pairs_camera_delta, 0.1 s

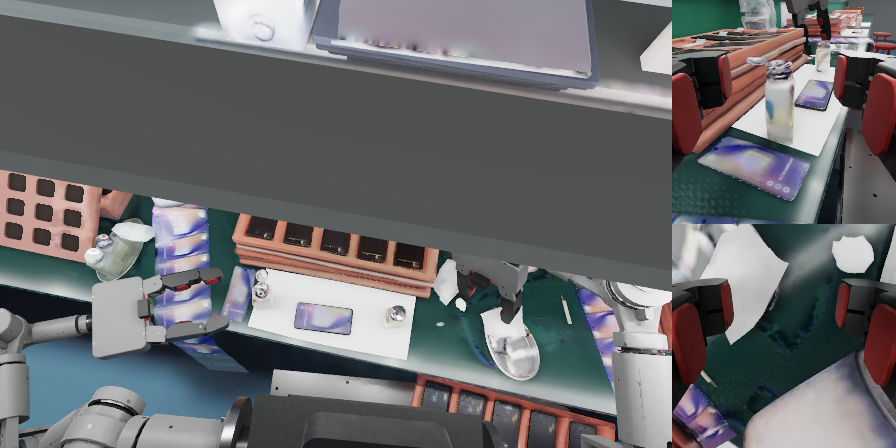R 424 221 1148, 27 61 75, -69 -42 59, 106. L -293 187 1034, 96 -15 23, 22 91 -34, 106. Camera 1171, 2 -41 -91

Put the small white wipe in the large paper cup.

R: position x=-2 y=+2 z=-1 rotation rx=-0.2 ry=+0.5 rz=+0.0 grip=-1 | L: position x=-1 y=+2 z=+4 rotation rx=-0.2 ry=+0.1 rz=+0.1 grip=-1
